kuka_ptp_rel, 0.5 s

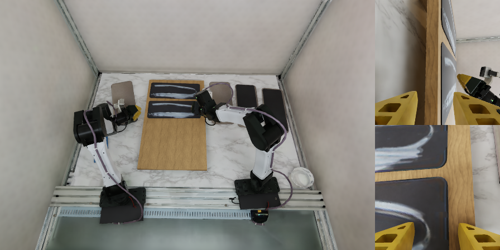R joints 34 108 64 -6 12 36, 422 -82 64, 65 15 -75, -7 -96 -26, 40. L joints 14 125 51 41 68 -51, 437 240 51, 51 -84 -19, -3 -23 97, 32. Camera -195 44 979, 49 -5 -87, -8 -100 1

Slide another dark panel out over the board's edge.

R: PTP_REL {A1 2.58, A2 2.62, A3 4.97, A4 -3.62, A5 2.18, A6 2.21}
R: GRIP(40.0)
L: GRIP(32.0)
